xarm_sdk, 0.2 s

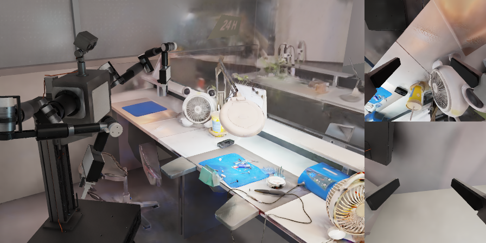R 280 -559 142, -35 -20 -91, 49 -87 0, 82. L 402 496 259, 1 0 -100, 0 100 0, 82. Base. Camera 849 -1675 861, -14 93 -34, 99 15 0
right.set_servo_cartesian([279.6, -559.4, 141.6, -179.9, 24.0, 29.6])
right.set_gripper_position(847)
left.set_servo_cartesian([402.5, 495.7, 258.9, 179.8, 0.4, 179.9])
left.set_gripper_position(850)
base.move(0.0, 0.0, 0.0)

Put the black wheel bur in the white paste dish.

right.set_servo_cartesian([279.6, -559.5, 141.6, -179.9, 24.0, 29.6])
left.set_gripper_position(843)
base.move(7.5, -7.1, 0.5)
